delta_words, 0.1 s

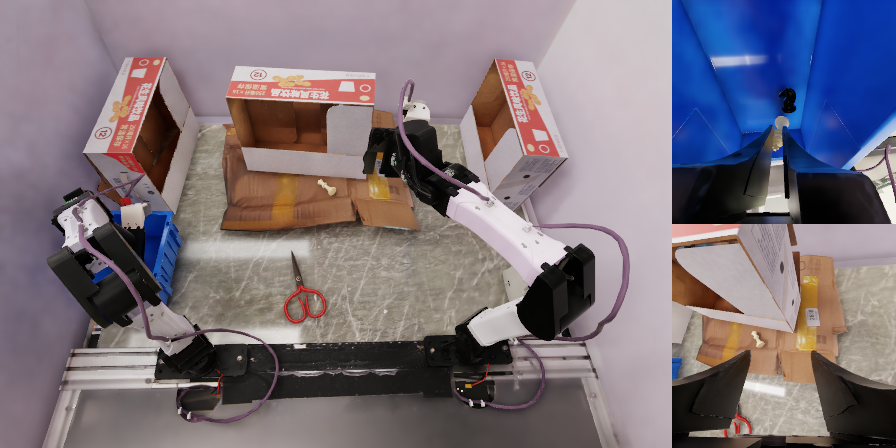R 134 684 582, -22 45 87, 97 20 14, 83. L -436 877 377, 10 99 12, 99 -11 1, 14. Camera 943, 3 86 50, 100 -4 0

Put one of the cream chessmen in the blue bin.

R tipaway 0 L left 27 up 1 away 22 tipaway 6 tipleft 5 close 14
